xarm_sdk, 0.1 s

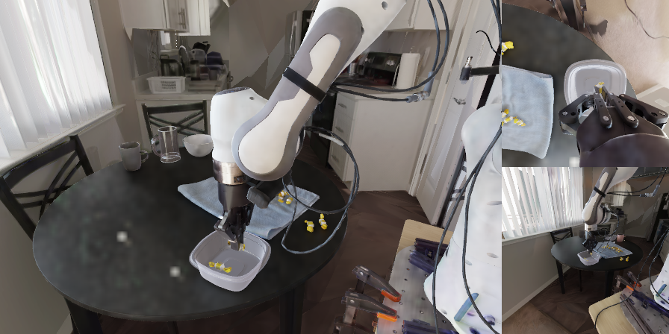R 449 170 92, -2 1 -100, -10 100 2, 14. Camera 139 568 509, 51 -75 -41, -83 -56 0
arm.set_servo_cartesian([448.9, 169.6, 91.9, 179.1, -1.1, -174.3])
arm.set_gripper_position(138)

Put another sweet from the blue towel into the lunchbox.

arm.set_servo_cartesian([446.7, 179.9, 44.9, 180.3, -0.3, -173.7])
arm.set_gripper_position(0)
